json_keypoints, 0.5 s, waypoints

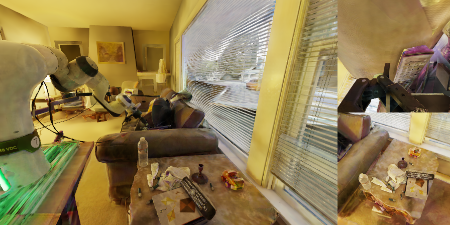R 475 607 157, 65 -25 -72, 8 96 -26, 71. Camera 346 -469 579, 26 93 -27, 96 -26 2
{"arm": {"points": [396.4, 636.3, 243.0, 471.3, 562.8, 169.1, 478.4, 650.3, 145.3]}}

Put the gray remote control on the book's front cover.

{"arm": {"points": [417.2, 633.3, 221.4, 491.8, 561.1, 146.0, 498.0, 648.7, 122.9]}}
